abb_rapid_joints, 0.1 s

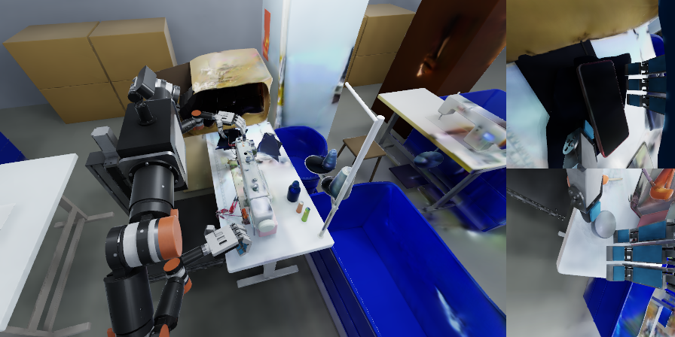R joints 88 -43 7 109 -97 -71 -72, 239 -347 37, 13 -11 -99, -94 30 -16, 25, tips -99 -63 138, -103 -116 138, -63 -111 121, -38 -127 117. L joints -60 -79 -129 111 -112 -56 -92, 374 442 42, 5 -2 -100, 99 11 5, 88, tips -102 51 143, -126 157 144, -96 171 143, -66 183 139. Camera 230 -777 1038, 16 65 -74, 97 -24 0
T_ROB_R: MoveAbsJ [88.0,-43.0,6.7,108.6,-97.4,-71.4,-72.1], vmax, fine, tool0;
T_ROB_R: g_MoveTo 24.8;
T_ROB_R: Set_thumb [-98.5,-63.2,137.6];
T_ROB_R: Set_index [-102.6,-116.3,137.9];
T_ROB_R: Set_middle [-63.4,-111.2,121.0];
T_ROB_R: Set_ring [-38.2,-127.2,117.3];
T_ROB_L: MoveAbsJ [-60.0,-79.2,-129.5,110.8,-111.5,-55.8,-92.2], vmax, fine, tool0;
T_ROB_L: g_MoveTo 88.1;
T_ROB_L: Set_thumb [-102.2,50.9,142.7];
T_ROB_L: Set_index [-125.9,157.3,143.9];
T_ROB_L: Set_middle [-96.2,171.2,142.5];
T_ROB_L: Set_ring [-65.5,182.6,139.5];

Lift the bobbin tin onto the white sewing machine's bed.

T_ROB_R: MoveAbsJ [88.4,-46.1,5.8,107.7,-98.6,-71.4,-73.5], vmax, fine, tool0;
T_ROB_R: g_MoveTo 23.2;
T_ROB_R: Set_thumb [-98.8,-62.7,137.9];
T_ROB_R: Set_index [-102.4,-116.0,137.8];
T_ROB_R: Set_middle [-63.2,-110.9,120.8];
T_ROB_R: Set_ring [-38.1,-127.0,117.2];
T_ROB_L: g_MoveTo 90.5;
T_ROB_L: Set_thumb [-102.1,51.3,142.6];
T_ROB_L: Set_index [-125.8,157.1,143.9];
T_ROB_L: Set_middle [-96.1,171.0,142.5];
T_ROB_L: Set_ring [-65.4,182.3,139.5];
